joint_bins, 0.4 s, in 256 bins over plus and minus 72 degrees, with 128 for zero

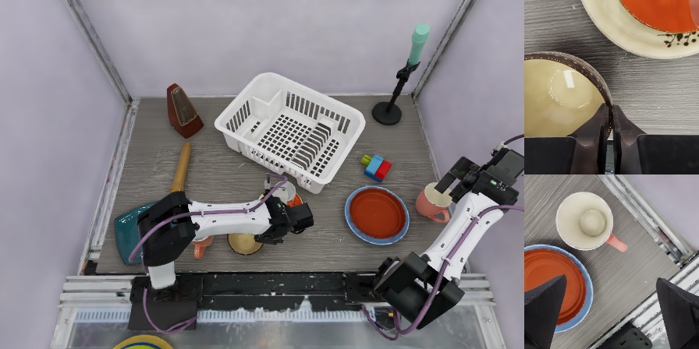R joints -45 61 61 -53 -1 0, 185 -485 208, 44 -42 -79, -70 -71 0, 88. L joints -71 104 70 -54 -25 -63, 143 26 59, 40 12 -91, -9 -98 -17, 5. Camera -168 14 966, 50 2 -87, 0 -100 -2

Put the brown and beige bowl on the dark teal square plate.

128 128 128 128 128 128 254 128 126 132 118 128 128 0
